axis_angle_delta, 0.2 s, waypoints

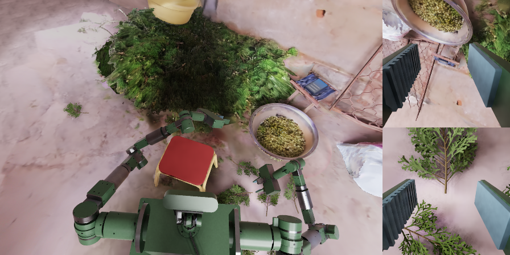R 324 -390 129, -7 35 -94, 98 18 0, 55. L 593 -159 408, 35 -76 -55, 72 59 -36, 45. Camera -128 -4 1405, 55 2 -84, 7 -100 2

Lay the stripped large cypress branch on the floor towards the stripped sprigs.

done
